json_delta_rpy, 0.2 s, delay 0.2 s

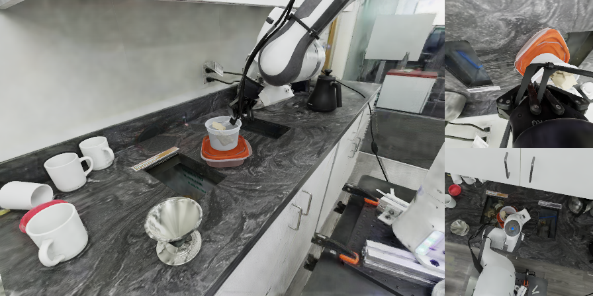R 558 49 121, 44 8 -89, 3 99 10, 5. Camera 134 575 402, 59 -64 -50, -75 -66 -4

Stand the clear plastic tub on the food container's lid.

{"arm": {"position": {"x": -6.0, "y": -0.3, "z": 16.7}, "rotation": {"roll": 0.2, "pitch": 0.0, "yaw": 0.1}, "grip": 0.26}}
